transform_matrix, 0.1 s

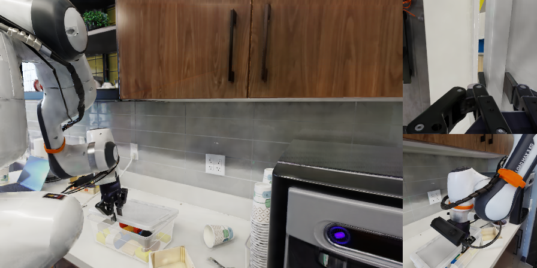R 386 253 151, 14 -3 -99, 98 11 14, 25. Camera -71 -420 562, 84 53 -12, 54 -84 2
matrix: -0.109 0.984 0.140 0.386 0.993 0.114 -0.028 0.253 -0.043 0.136 -0.990 0.151; gripper: 0.025

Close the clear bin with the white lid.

matrix: -0.118 0.983 0.142 0.380 0.993 0.117 0.015 0.248 -0.001 0.143 -0.990 0.147; gripper: 0.000
